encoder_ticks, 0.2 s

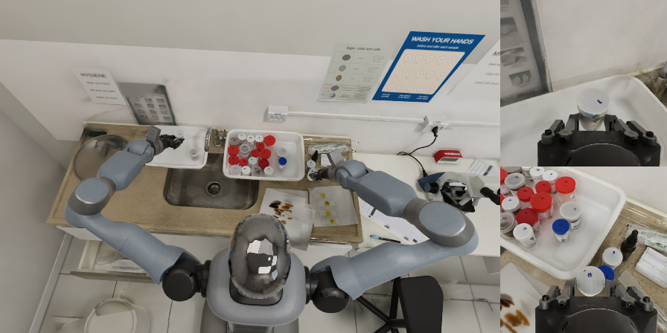R joints -88 -43 41 114 119 -25 1, 497 -242 125, 43 25 -87, 50 -86 0, 41. L joints 116 33 -54 -80 -106 9 15, 666 393 87, 68 -29 -67, -38 -92 1, 35. Camera -110 22 1268, 48 2 -88, 6 -100 1
1048,1564,2516,3346,3396,1762,2055,41,3364,2422,1437,1139,843,2149,2224,35

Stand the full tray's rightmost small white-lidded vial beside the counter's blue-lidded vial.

1048,1564,2514,3348,3396,1761,2055,23,3363,2422,1437,1139,843,2148,2224,15
